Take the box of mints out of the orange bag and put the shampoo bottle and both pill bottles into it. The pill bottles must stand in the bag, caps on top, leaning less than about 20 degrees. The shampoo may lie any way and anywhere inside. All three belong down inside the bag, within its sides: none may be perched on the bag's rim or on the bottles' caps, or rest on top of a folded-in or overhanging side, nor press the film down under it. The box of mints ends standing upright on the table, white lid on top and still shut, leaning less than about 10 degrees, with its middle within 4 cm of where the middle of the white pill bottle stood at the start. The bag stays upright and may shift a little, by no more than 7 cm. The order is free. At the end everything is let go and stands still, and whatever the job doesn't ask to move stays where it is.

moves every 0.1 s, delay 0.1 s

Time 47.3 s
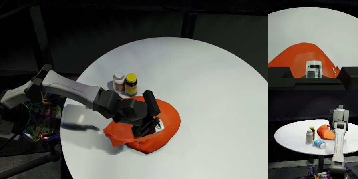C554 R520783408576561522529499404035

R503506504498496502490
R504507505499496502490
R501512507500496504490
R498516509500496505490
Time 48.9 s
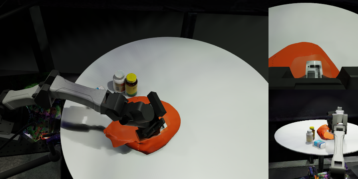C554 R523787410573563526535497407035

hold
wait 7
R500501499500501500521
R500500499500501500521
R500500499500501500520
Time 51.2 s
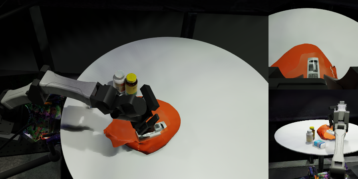C554 R515773408574563524533497406055

R467451534501512499500
R478464537501515499500
R488473541500517497500
R490479539500520496500
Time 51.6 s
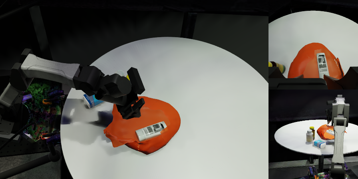C554 R504762418574564520526499404055

R489480533500522496500
R490476531500523494500
R491472530500524492500
R489474530501524492500
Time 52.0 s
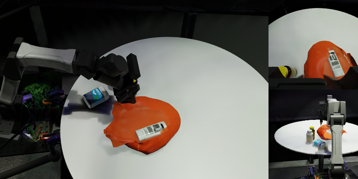C554 R501763433574566509513500401055

R488475531501524492500
R488477530501524493500
R488478527501523493500
R490479516501519494500
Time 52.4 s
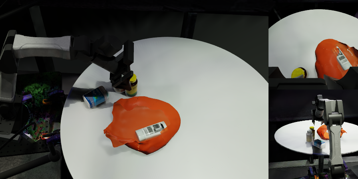C554 R498762448576564495494499400055

R490480510501518494500
R490480507501516495500
R489481507501515495500
R488482508501513496500
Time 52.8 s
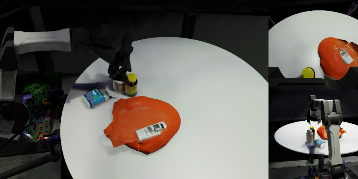C554 R498761453577563486483499401055

R488483508501511497500
R488484505501509498500
R488484502501509498500
R488484502500508498500
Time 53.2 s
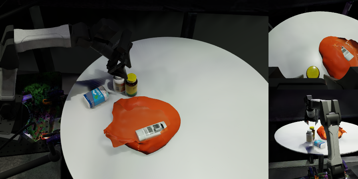C554 R497761457577561481476500403055

R489484504500507498500
R489484504500506499500
R490484501500505499500
R491484498500505499500
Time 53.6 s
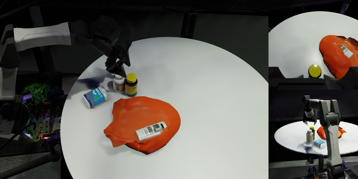C554 R496761459576561478473500404055

R493484496500504499500
R493484497500503499500
R494484498500503498500
R494484498500503498500
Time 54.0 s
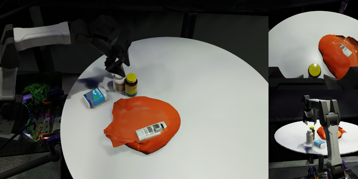C554 R495760459576561477471500404055

R495486498
R495488499
R496491499
R497493499
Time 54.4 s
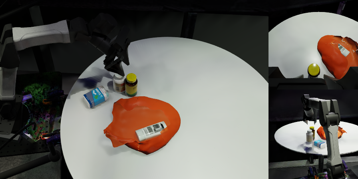C554 R494758459575561475469500405055

R499494500
R500497501
hold
hold
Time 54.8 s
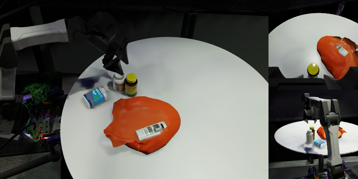C554 R494757459576560475468500405055

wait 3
R506509498499499497509
R512517497498499493509
R516523495497499491505
R519524494496500490500
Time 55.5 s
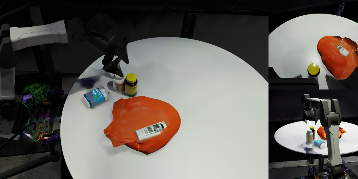C554 R494760458577558475468501405065

R521518494496500489500
R518508495497499490500
R517504495497499491500
R515503495497499492500
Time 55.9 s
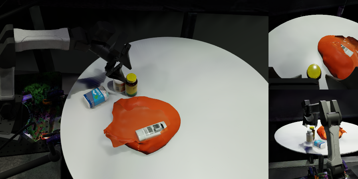C554 R497766458580553474469501405065

R513507495497499493500
R510511494496500495500
R509512493496500495500
R509512493496500495500
